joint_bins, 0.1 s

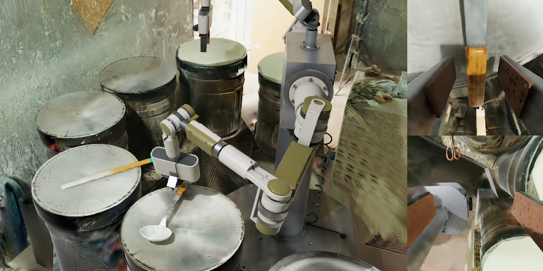R joints 28 39 -103 -68 -107 -124, 426 -377 1093, 1 -1 -100, -1 -100 1, 84. L joints -8 16 -110 -109 89 -115, 400 431 933, -5 -26 -96, 97 -23 1, 45. Camera 163 1613 1967, 11 -82 -56, -99 -13 0

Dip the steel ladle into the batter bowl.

128 128 128 128 128 128 255 129 129 129 128 128 128 0
